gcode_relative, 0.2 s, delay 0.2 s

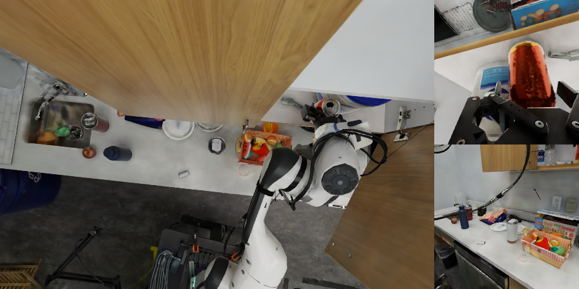R 831 -185 589, 63 -11 -77, 17 98 0, 88. Camera 584 93 1357, 8 3 -100, 25 -97 -1

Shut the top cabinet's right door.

G91 G1 X-17.5 Y2.8 Z21.0 A0.0 B0.0 C0.0 S87.6
